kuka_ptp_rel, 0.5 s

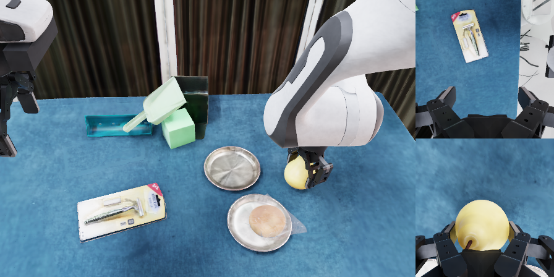R joints 5 15 -3 -146 3 162 23, 451 -247 40, 0 -1 -100, -93 -36 0, 66. L joints 0 -41 1 -154 1 111 46, 321 254 312, -2 1 -100, -100 2 2, 85. Camera -48 2 669, 70 -4 -72, -4 -100 2

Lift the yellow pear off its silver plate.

R: PTP_REL {A1 0.03, A2 -0.23, A3 -0.10, A4 0.17, A5 -0.08, A6 -0.69, A7 -0.12}
R: GRIP(84.9)
